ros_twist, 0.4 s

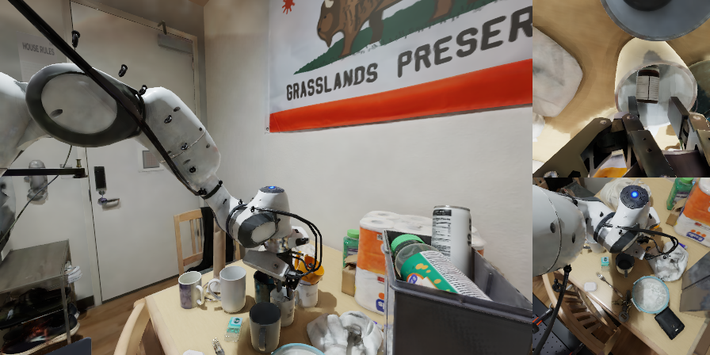R 688 -10 98, 20 5 -98, -24 97 0, 34. Camera 248 -463 534, 62 77 -12, 78 -63 0

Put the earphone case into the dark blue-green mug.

twist: {linear: {x: -0.132, y: 0.004, z: 0.049}, angular: {x: 0.20, y: 0.31, z: -0.53}}
gripper: {position: 0.034}
